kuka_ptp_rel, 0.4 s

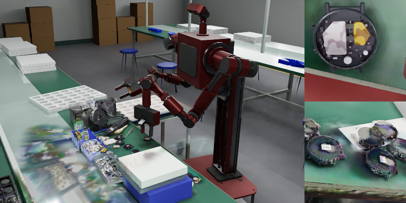R joints 75 -66 -79 -126 17 44 -8, 399 -439 109, 93 -4 -37, 9 -95 31, 92. L joints -102 -121 133 -102 17 131 -64, 385 115 46, 0 -1 -100, 44 -90 0, 58. Camera 939 1743 860, -32 -88 -34, -94 34 0

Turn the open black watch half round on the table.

L: PTP_REL {A1 2.32, A2 1.59, A3 0.18, A4 1.28, A5 -0.06, A6 -3.66, A7 -0.24}
L: GRIP(51.4)
